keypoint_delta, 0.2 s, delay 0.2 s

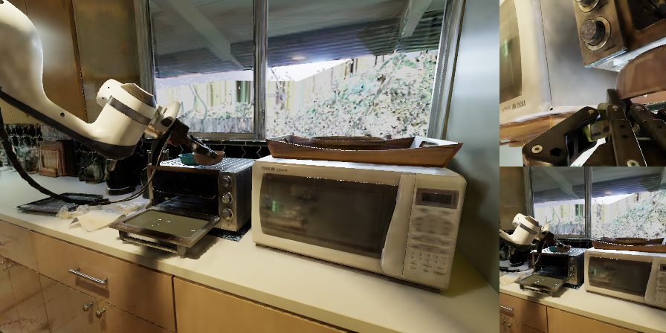R -124 95 733, 72 55 41, -39 -17 91, 5. Camera 411, 0 18 98, 100 0 0

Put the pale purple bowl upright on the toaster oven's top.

R539500552497499506500502497
